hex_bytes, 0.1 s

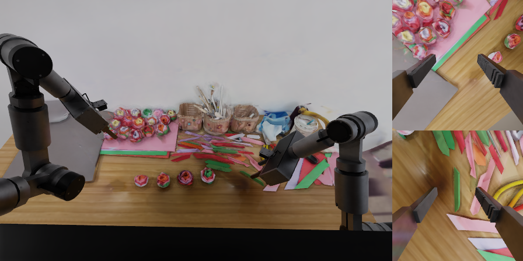R 219 583 310, -27 94 21, 59 0 80, 55. L -279 469 389, 18 97 18, 70 0 -71, 59. Base. Head 0 50. Camera 653, 1 77 64, 100 -1 0

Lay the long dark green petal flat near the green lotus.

8008008008008008006527F27F27EE80780D7F35D8800800800800800
